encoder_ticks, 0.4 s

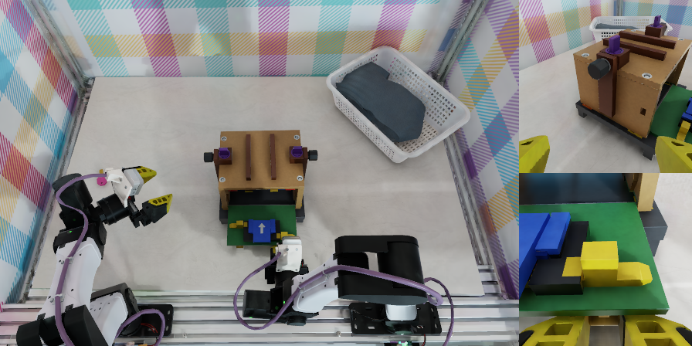R joints 87 106 36 -11 66 82, 165 -58 31, 92 1 -40, 1 -100 -1, 18. L joints 18 54 23 0 68 31, 259 225 191, 59 -79 -20, -80 -60 -1, 69. Camera -159 -6 967, 50 1 -87, -1 -100 -1
3042,3256,2456,1923,2801,2981,18,2250,2666,2304,2047,2825,2401,69

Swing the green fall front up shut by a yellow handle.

3047,3180,2479,1811,2782,2988,13,2250,2666,2304,2047,2825,2401,69
